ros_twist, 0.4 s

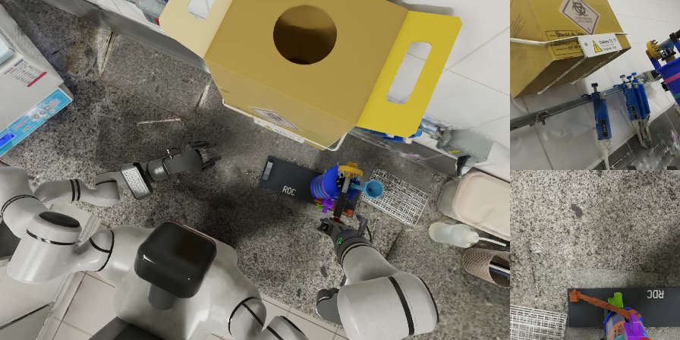R 243 -263 301, 21 -2 -98, -10 99 -4, 14. L 292 73 168, 64 -75 14, -64 -63 -44, 32. Camera 216 -84 933, 10 4 -99, 41 -91 0

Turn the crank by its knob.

right_twist: {linear: {x: 0.002, y: -0.015, z: 0.007}, angular: {x: 0.00, y: 0.00, z: 0.00}}
right_gripper: {position: 0.009}
left_twist: {linear: {x: 0.000, y: 0.000, z: 0.000}, angular: {x: 0.00, y: 0.00, z: 0.00}}
left_gripper: {position: 0.033}
